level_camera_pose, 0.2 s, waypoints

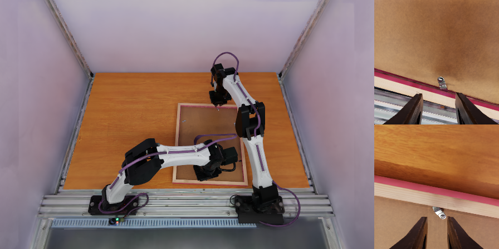R 168 918 663, -1 100 9, 99 -1 16, 17. L 85 916 277, -3 100 -2, 96 3 28, 32. Camera 967, 1 86 51, 100 -1 0
R542729416499600509599499516017 L521729319497600498596503528032

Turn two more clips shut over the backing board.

R542730416499600508599500517019 L522728320499600500596501527032
